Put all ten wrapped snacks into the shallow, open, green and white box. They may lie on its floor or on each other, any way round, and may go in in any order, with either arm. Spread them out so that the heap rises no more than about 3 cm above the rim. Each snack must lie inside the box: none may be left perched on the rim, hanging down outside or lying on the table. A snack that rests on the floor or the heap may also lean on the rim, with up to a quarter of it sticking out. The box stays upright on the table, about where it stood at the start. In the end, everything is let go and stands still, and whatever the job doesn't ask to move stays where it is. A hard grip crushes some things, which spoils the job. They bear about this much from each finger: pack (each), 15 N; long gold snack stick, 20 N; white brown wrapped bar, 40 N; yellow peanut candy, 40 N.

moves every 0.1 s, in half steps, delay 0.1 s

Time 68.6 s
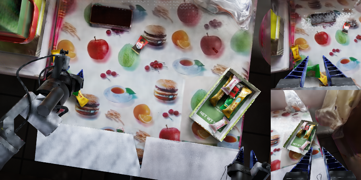C587 R595736210530559575593499463033e630658148 L442747284518580557597497474049e399662195

L453514518497492503500
L445518522497490503500
L441518524497490503500
L455516520497492503500
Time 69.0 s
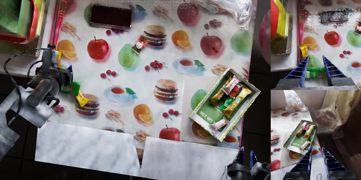C587 R595736210530559575593499463033e630658148 L432750288513582556598498480049e400662196

L466516516499492502500e510516503
L475518511e510518501
L476518506499496502500
L479514506
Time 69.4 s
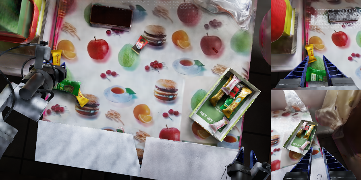C587 R595736210530559575593499463033e630658148 L426754291510583556599499484049e401664197

L488510508499498502500
L491508505
L492506504
L490508502500498500500
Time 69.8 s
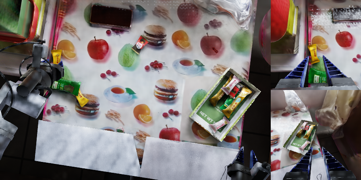C587 R595736210530559575593499463033e630658148 L423755292509583555599500485049e402665198

L492508504
L495506503
L495504503
hold
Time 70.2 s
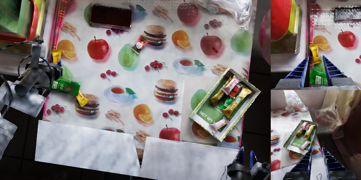C587 R595736210530559575593499463033e630658148 L422757292508583555599500486049e403666199

hold
hold
hold
L502524507
L501546514500498500500
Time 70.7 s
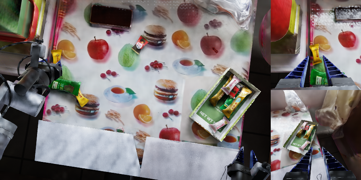C587 R595736210530559575593499463033e630658148 L422758293508583556599500486049e404667199

L499550510
L496540507
L497526503
L497516500
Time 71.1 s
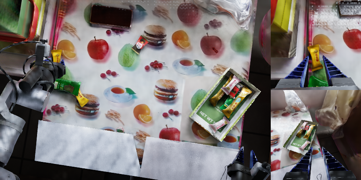C587 R595736210530559575593499463033e630658148 L422767295508583555599500487049e409672202

L499506502500500500461
L500502500499500502461
L500500500500500500475
L501500498500500500488
